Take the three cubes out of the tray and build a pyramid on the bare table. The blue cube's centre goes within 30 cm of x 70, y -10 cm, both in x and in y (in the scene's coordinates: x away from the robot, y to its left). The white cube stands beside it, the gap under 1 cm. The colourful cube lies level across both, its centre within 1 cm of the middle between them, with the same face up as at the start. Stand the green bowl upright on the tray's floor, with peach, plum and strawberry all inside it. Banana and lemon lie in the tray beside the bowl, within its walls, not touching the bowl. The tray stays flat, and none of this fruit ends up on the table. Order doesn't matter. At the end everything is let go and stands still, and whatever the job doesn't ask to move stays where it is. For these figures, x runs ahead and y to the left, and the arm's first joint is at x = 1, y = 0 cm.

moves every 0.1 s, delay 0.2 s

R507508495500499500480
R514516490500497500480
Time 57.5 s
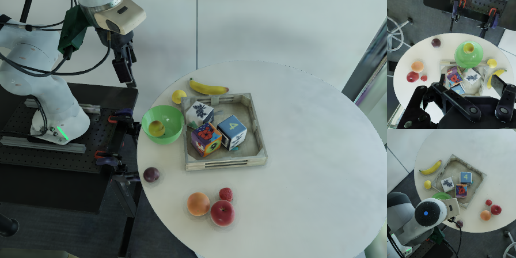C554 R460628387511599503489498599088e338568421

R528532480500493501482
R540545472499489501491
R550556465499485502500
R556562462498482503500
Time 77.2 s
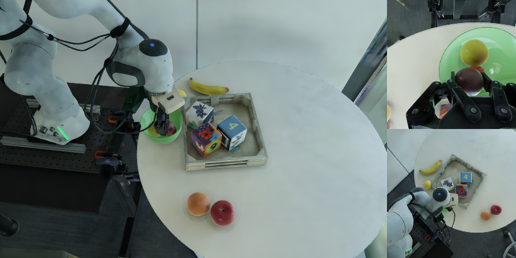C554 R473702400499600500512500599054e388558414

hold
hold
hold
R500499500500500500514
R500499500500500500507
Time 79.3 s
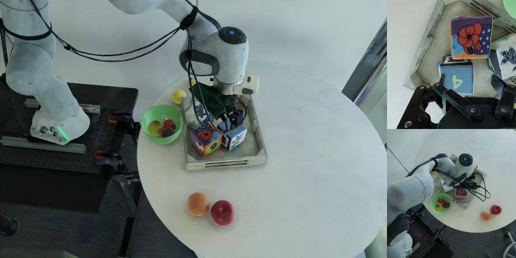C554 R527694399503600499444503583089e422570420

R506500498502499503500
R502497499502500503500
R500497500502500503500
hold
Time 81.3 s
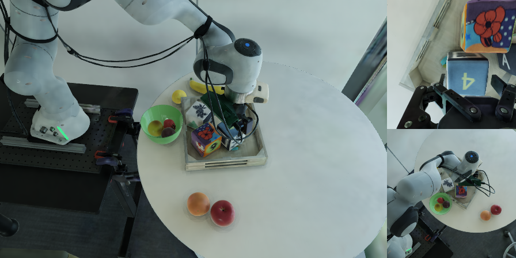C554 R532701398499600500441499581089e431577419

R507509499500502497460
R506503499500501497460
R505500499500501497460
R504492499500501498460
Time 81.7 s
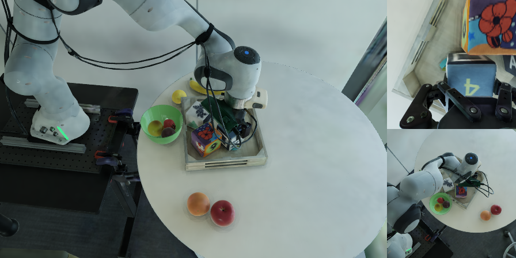C554 R533706398499600500442499581075e434579419

R503484500500501498460
R502467500500501498460
R498452501
R494444501
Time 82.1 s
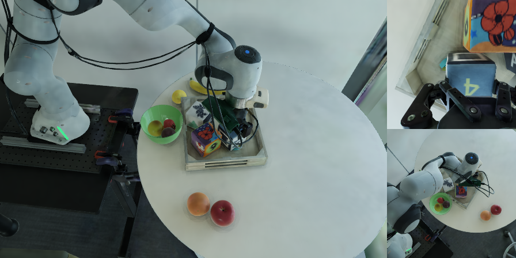C554 R534705398500600500442500582073e433579419

R491441500
R489451498499501502490
R489463496498501502490
R490478496498502502490
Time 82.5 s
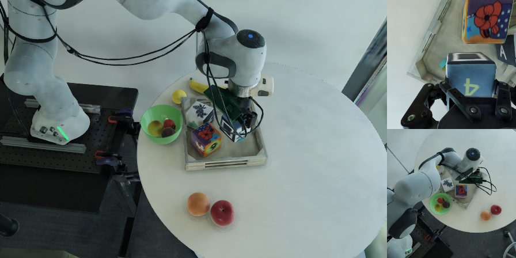C554 R536691399502600502442500581073e429575418

R491489496497502502490
R492495496497502502490
R492497496497502502490
R493497496498502502490
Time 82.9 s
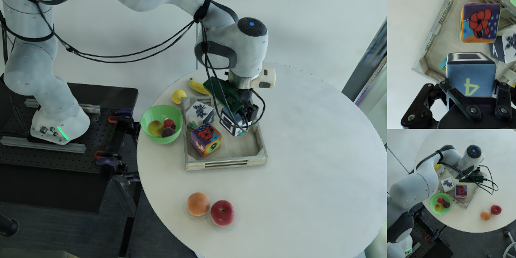C554 R535685399502600502442499581073e425572418

R493497496498502502490
R494496497
R495496498
R497496500
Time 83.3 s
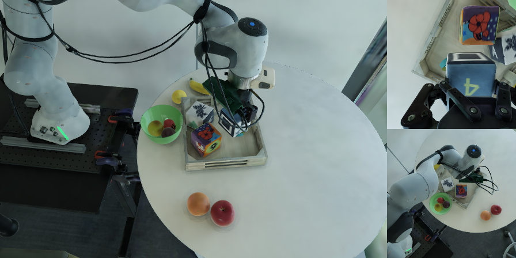C554 R534685398500600501442499582073e425572418

R498498501
R498500502
R498501501
R498502501
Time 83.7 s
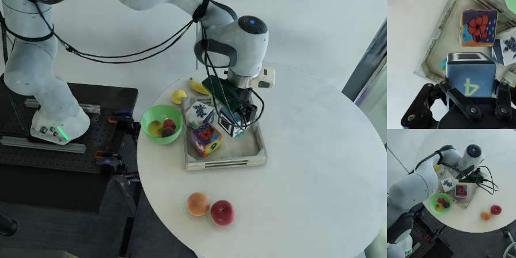C554 R534684398500600500443500582073e425572418

R499501500
hold
hold
hold
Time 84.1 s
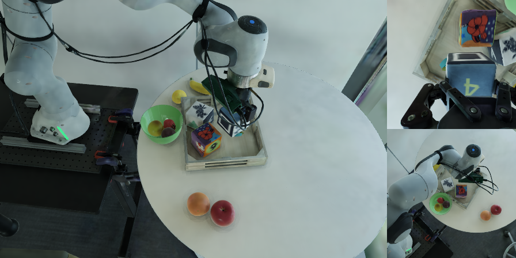C554 R533684398499600500443500582073e425572418

R501489496
R502477492
R507474472500502500490
R513474453500505500490
R520490430500512500490
R526507415500518500490
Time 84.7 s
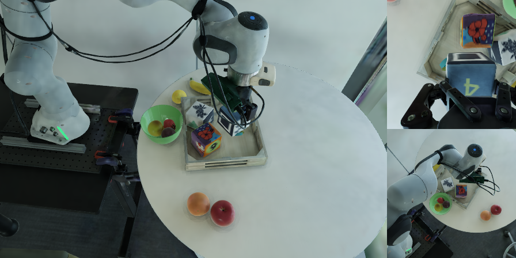C554 R533679395500600500445500583073e424571417

R532525408501525501490
R538538408502530501490
R541545411502533501490
R543547414502534501490
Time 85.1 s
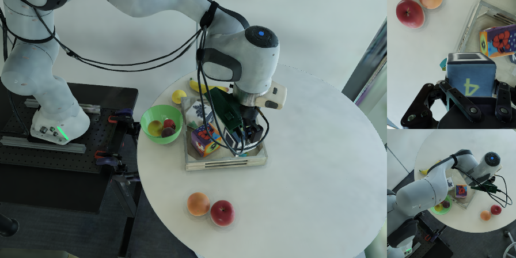C554 R536677370501600498462502592073e428575411

R542549418502531500490
R541550421501529500490
R537550433501523500490
R533549444502518500490
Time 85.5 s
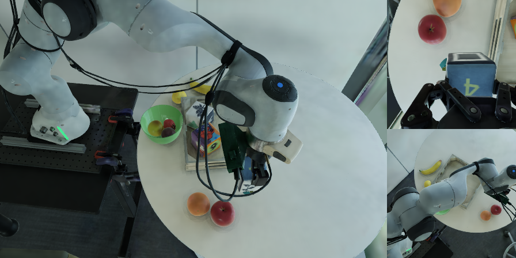C554 R542688344500600499494501600073e440590402

R527544463502510499490
R523538476502505499490
R517532490502502498490
R513527498503501498490
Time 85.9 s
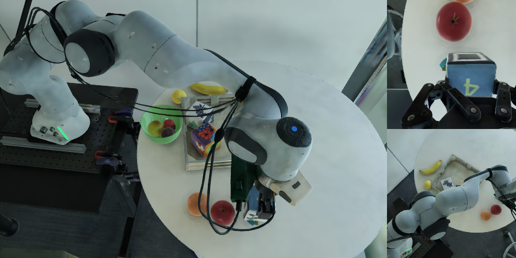C554 R547699328498600498512502599073e448606392

R510520501503501498490
R509514501503501498490
R509510500503501498490
R509509500503501497490
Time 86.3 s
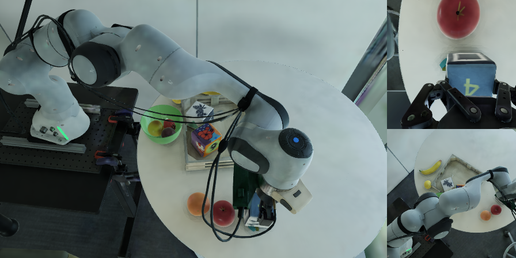C554 R548705326497600498513503599073e450613391

R508510500503500498490
R507511500503500498490
R507510499502500498490
R505507499
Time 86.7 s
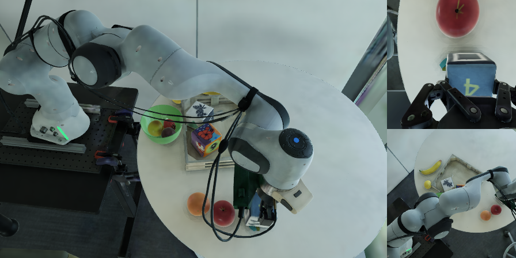C554 R549705327498600498514502599073e450613390

R504502499
R503499500
R501499501
hold
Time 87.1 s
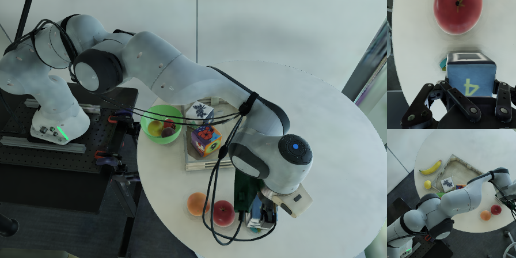C554 R550707326500600500514500599073e450616389

hold
hold
hold
hold
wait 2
